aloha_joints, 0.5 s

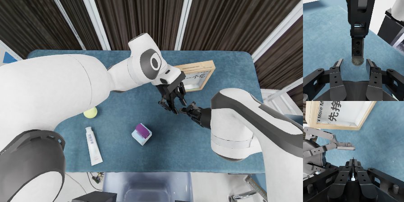R joints 18 -9 -10 -153 87 150 -80, 462 -131 193, 41 58 -71, -40 -58 -71, 2. L joints 0 28 -24 -107 -36 115 78, 485 -106 179, -42 -56 -71, -81 59 2, 45. Camera 222 -7 835, 39 3 -92, 10 -99 1
[-0.002, 0.488, -0.426, -1.865, -0.628, 2.013, 1.365, 0.53, 0.306, -0.159, -0.176, -2.677, 1.518, 2.617, -1.399, 0.02]

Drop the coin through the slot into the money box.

[0.000, 0.487, -0.426, -1.860, -0.627, 2.006, 1.364, 0.52, 0.303, -0.155, -0.185, -2.674, 1.503, 2.617, -1.388, 0.00]
